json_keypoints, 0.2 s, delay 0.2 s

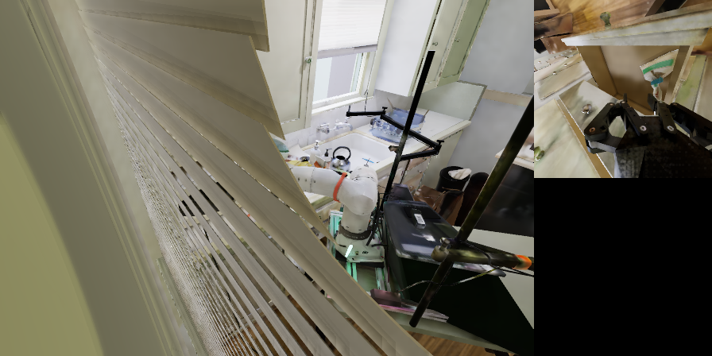R 187 -171 -368, -14 -75 -65, 63 44 -64, 49. Camera 178 866 938, 20 -81 -56, -97 -24 0
{"arm": {"points": [204.0, -81.6, -290.5, 165.5, -186.6, -346.1, 209.5, -156.3, -390.4]}}

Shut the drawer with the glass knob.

{"arm": {"points": [200.7, -80.6, -279.2, 158.5, -183.3, -336.6, 202.8, -153.1, -381.0]}}
